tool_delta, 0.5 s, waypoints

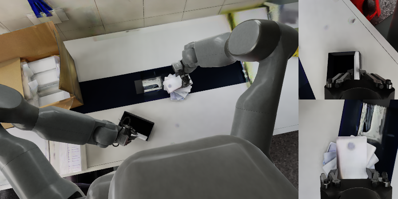R 170 1005 401, -4 100 -2, -39 0 92, 72. L -67 997 102, 40 92 7, -37 23 -90, 15. Camera 1081, 0 96 28, 100 0 0

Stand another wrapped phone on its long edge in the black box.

R501501479500500501487 L507504483500500500515
